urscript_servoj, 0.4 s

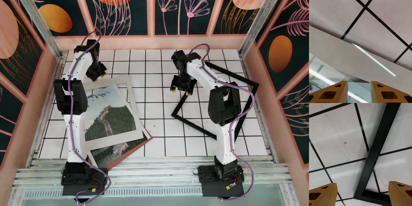R joints 23 122 106 -71 0 36, 391 -149 91, 4 2 -100, -25 -97 -2, 55. L joints -3 136 123 -67 -3 -41, 506 291 71, 19 5 -98, 61 -79 7, 22. Camera -165 1 948, 50 -1 -87, -2 -100 0
servoj([0.4092, 2.1267, 1.8454, -1.2454, -0.0021, 0.6277]) # right
rq_move(105) # right
servoj([-0.0438, 2.3671, 2.1530, -1.1623, -0.0587, -0.7187]) # left
rq_move(195) # left

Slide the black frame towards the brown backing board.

servoj([0.2955, 2.3199, 2.0917, -1.3514, -0.0013, 0.6902]) # right
rq_move(113) # right
servoj([-0.1033, 2.4606, 2.3004, -1.1815, -0.0766, -0.5634]) # left
rq_move(225) # left
